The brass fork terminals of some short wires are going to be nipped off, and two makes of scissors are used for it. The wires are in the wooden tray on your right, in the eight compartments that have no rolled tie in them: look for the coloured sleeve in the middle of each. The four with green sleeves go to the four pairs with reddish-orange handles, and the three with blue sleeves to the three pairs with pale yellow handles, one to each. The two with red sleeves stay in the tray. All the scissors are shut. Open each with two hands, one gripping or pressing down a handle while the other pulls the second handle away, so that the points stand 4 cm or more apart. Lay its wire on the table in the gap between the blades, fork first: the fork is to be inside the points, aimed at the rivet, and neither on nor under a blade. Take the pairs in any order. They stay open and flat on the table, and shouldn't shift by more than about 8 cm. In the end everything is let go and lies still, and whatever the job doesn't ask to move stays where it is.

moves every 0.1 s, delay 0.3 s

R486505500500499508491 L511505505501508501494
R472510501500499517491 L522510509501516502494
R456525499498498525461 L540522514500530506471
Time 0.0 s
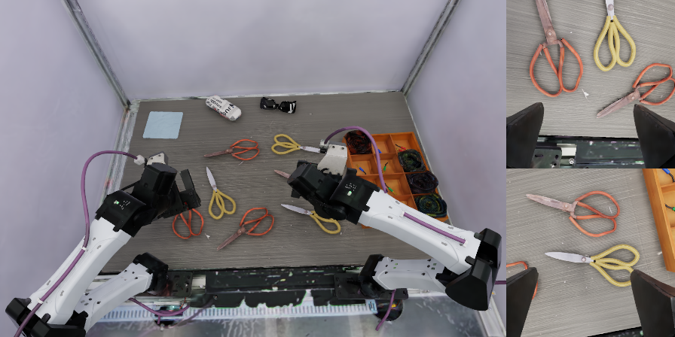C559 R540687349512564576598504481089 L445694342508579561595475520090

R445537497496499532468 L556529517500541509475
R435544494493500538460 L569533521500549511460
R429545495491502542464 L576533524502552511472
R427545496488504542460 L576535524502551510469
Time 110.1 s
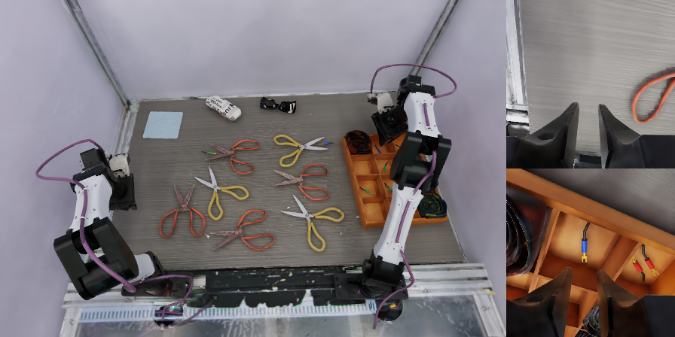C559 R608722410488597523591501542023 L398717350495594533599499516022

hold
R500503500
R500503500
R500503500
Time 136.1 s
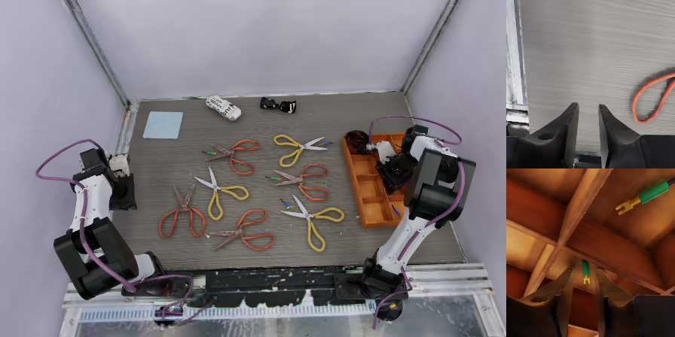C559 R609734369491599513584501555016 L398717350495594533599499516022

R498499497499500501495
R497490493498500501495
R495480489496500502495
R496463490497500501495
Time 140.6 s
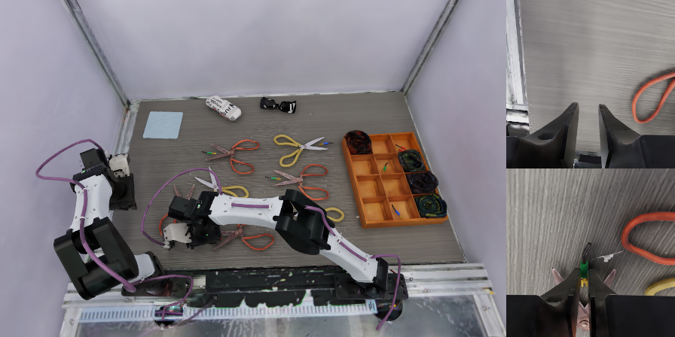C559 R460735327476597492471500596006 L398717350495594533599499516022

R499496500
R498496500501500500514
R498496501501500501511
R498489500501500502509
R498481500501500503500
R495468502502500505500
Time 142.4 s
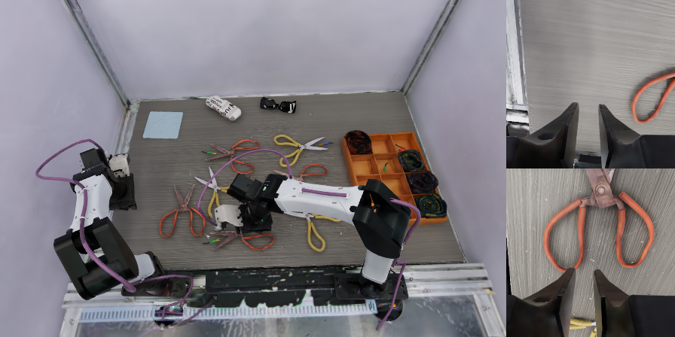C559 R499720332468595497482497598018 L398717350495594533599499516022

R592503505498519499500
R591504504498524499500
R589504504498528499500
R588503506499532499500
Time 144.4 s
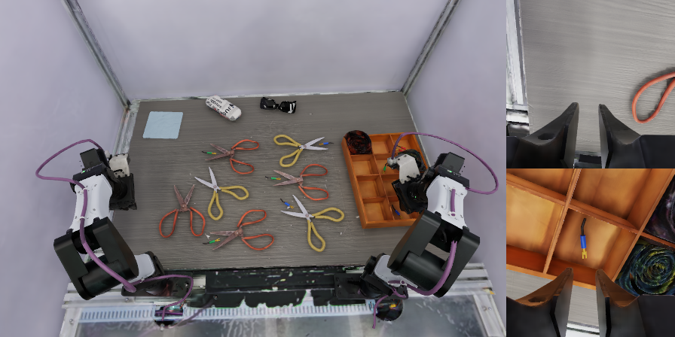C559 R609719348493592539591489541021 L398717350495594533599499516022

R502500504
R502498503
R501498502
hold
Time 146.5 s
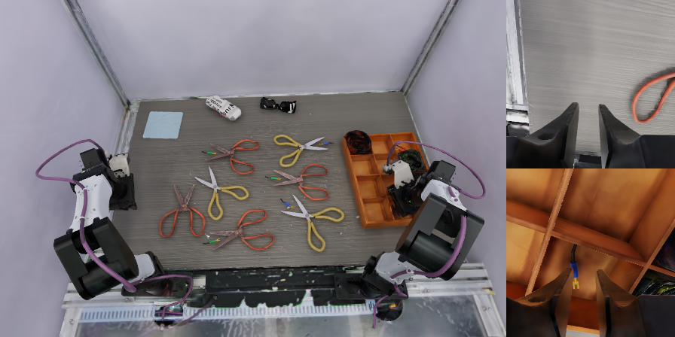C559 R611731352493591542590487542021 L398717350495594533599499516022

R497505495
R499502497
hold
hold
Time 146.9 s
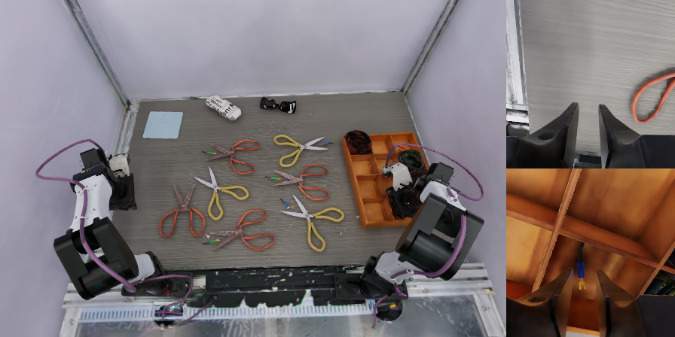C559 R610733350492591540590489543021 L398717350495594533599499516022

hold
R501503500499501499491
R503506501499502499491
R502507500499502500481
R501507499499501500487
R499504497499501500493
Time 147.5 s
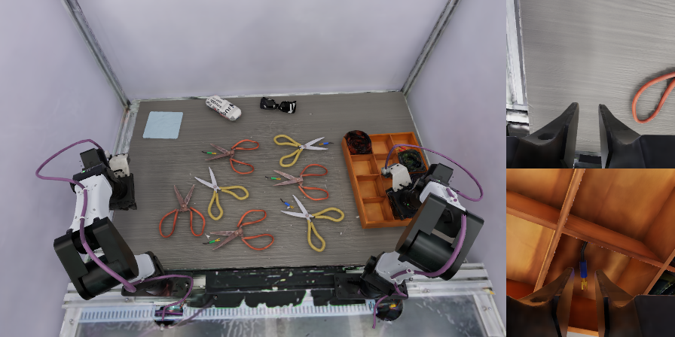C559 R609733350492591540590489543016 L398717350495594533599499516022

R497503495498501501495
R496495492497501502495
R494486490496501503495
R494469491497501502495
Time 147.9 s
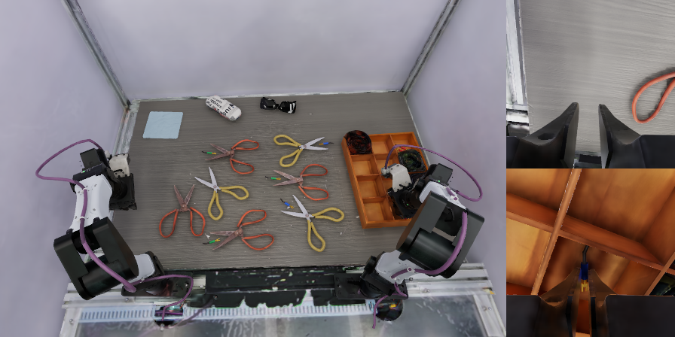C559 R610734350492592540590489543006 L398717350495594533599499516022

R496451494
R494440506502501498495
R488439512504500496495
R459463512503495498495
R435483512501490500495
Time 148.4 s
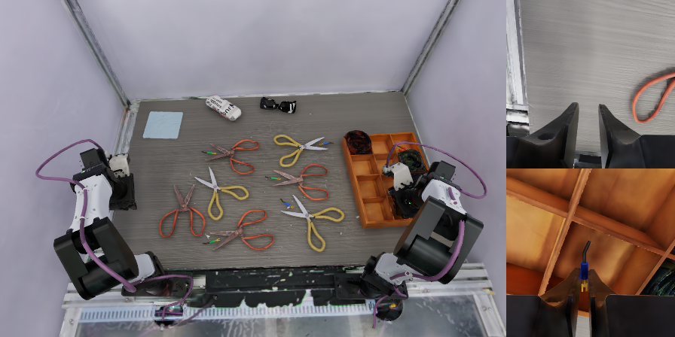C559 R609727349491592538590491543006 L398717350495594533599499516022

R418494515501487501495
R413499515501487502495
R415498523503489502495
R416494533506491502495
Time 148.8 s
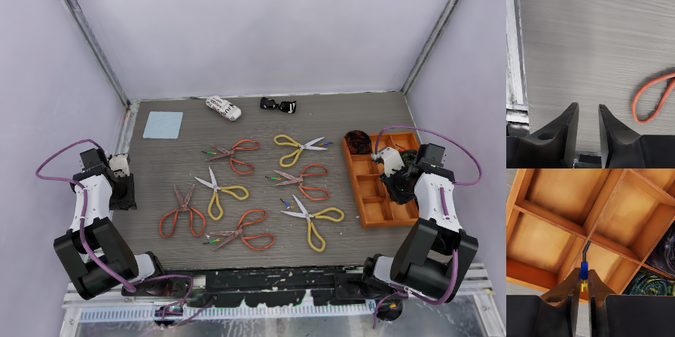C559 R596716355490590542583485553006 L398717350495594533599499516022

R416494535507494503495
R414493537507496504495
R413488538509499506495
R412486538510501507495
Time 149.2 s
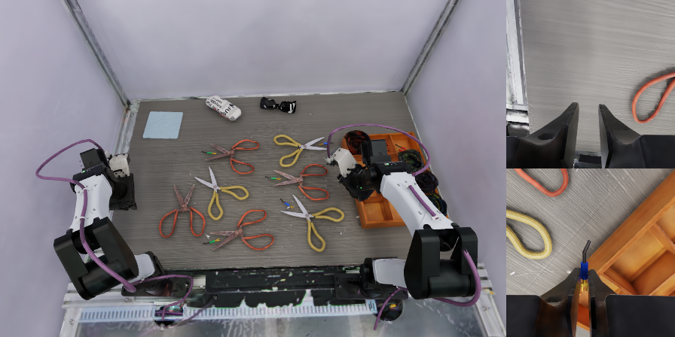C559 R567718359479591536568487572006 L398717350495594533599499516022

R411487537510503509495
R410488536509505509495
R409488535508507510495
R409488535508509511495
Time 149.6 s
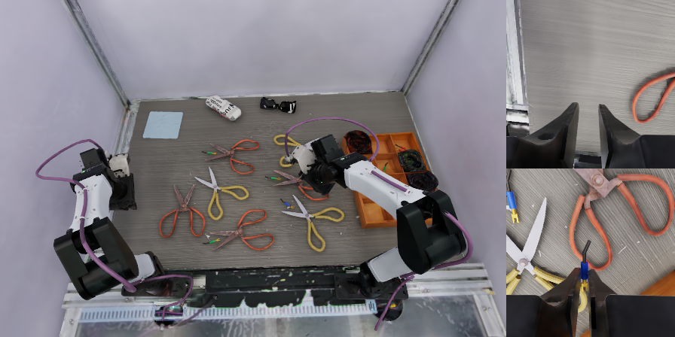C559 R540720365473590535560487579006 L398717350495594533599499516022

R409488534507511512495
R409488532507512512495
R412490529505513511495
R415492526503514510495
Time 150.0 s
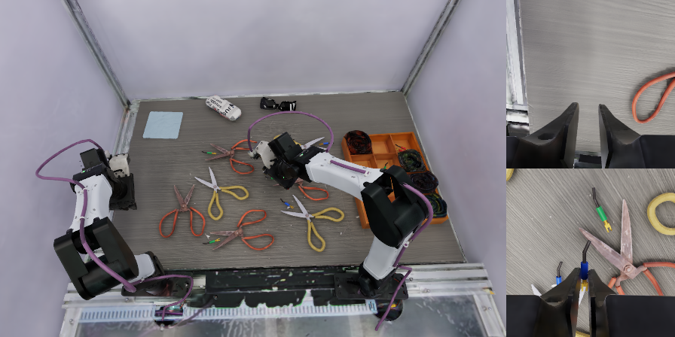C559 R512721372468587537559488580006 L398717350495594533599499516022

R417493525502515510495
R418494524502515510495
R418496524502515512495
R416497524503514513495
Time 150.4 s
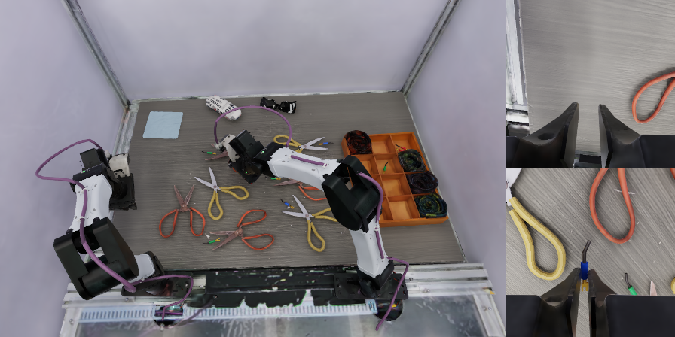C559 R484722380463583542564490576006 L398717350495594533599499516022

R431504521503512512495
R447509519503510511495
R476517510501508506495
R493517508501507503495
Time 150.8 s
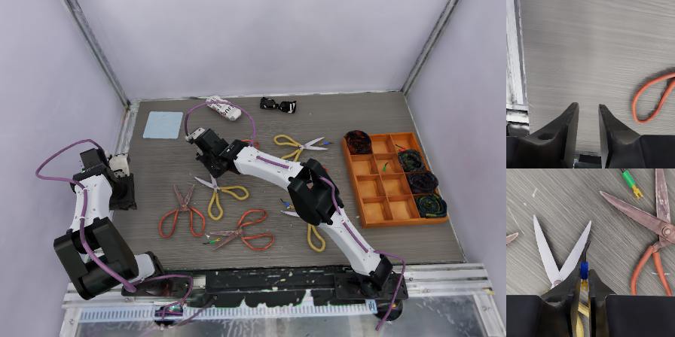C559 R456724387457577548571496570006 L398717350495594533599499516022

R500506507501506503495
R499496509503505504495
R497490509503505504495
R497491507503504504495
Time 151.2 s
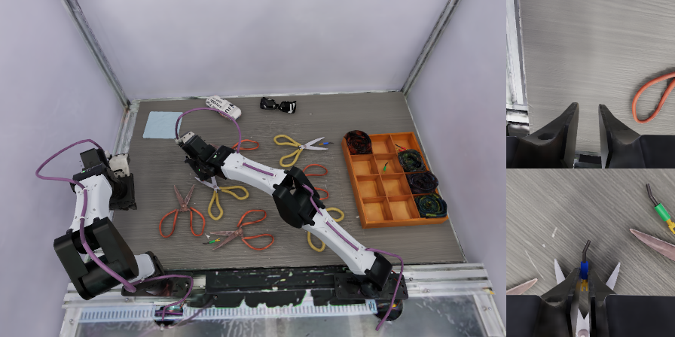C559 R448733389457576548574499568006 L398717350495594533599499516022

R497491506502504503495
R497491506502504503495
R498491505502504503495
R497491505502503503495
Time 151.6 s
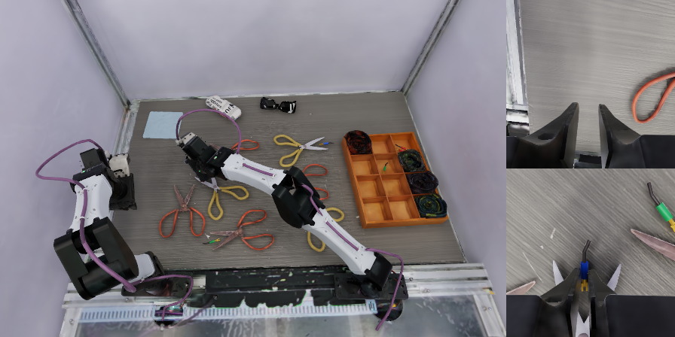C559 R447733389456576549574499567006 L398717350495594533599499516022

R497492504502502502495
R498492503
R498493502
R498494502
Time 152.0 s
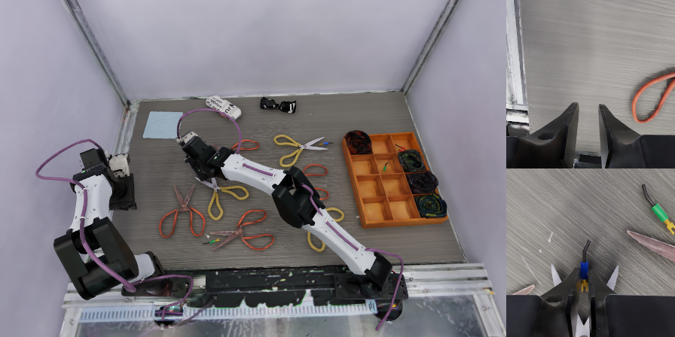C559 R447733390457575551576500565006 L398717350495594533599499516022

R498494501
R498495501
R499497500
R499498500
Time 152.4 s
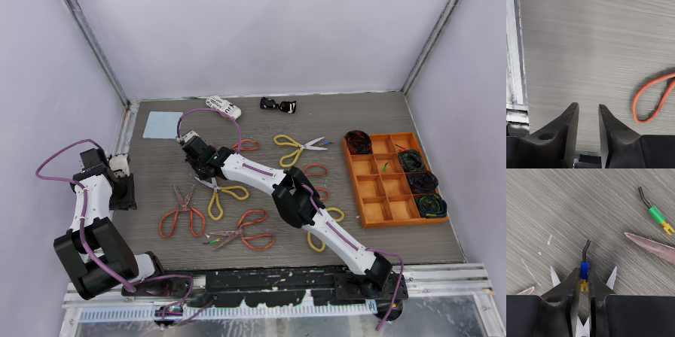C559 R447732391457574552577500564006 L398717350495594533599499516022

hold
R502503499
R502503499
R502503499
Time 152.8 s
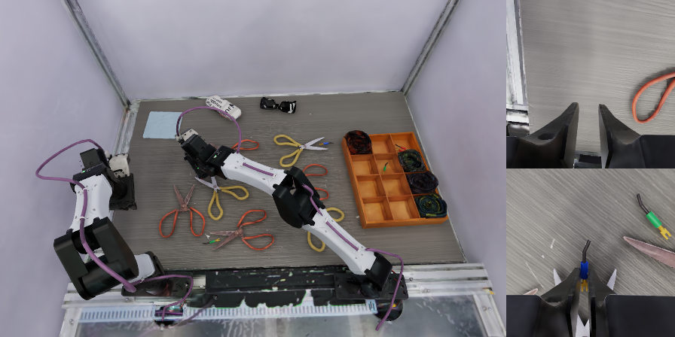C559 R446731391456573553577500564006 L398717350495594533599499516022

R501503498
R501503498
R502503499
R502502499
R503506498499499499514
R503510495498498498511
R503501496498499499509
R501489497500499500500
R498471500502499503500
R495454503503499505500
